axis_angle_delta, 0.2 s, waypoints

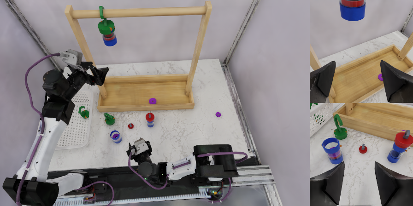R 164 50 137, 92 38 -9, 38 -92 2, 53. L 406 176 410, 87 -49 1, -49 -87 5, 79. Camera -105 -36 965, 50 -2 -87, -6 -100 -1

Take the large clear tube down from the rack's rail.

right position: 0.0 0.0 0.0; rotation: 0.99 0.02 0.10 0.1; gripper: 5.4
left position: 3.8 -0.4 4.7; rotation: -0.43 -0.88 -0.19 17.9; gripper: 8.0
